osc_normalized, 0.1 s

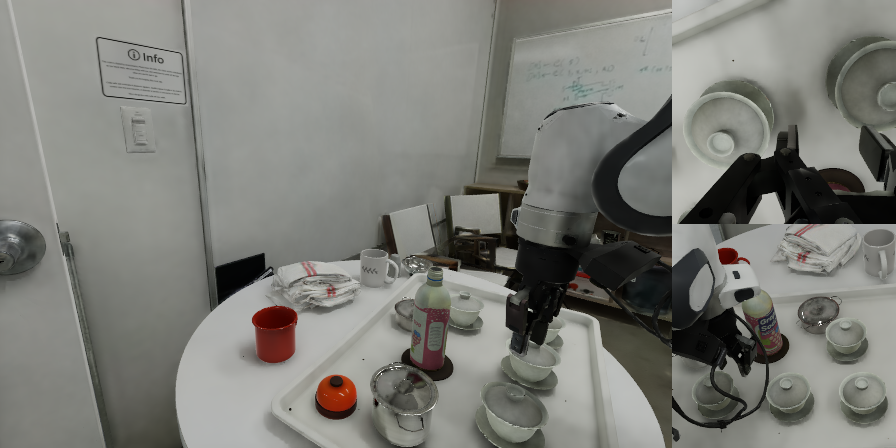R 472 79 133, 2 0 -100, 29 96 0, 45. Camera 425 611 435, 61 -75 -26, -77 -64 2

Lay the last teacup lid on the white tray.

[0.000, 0.043, -0.016, 0.001, 0.002, 0.047, -0.07]
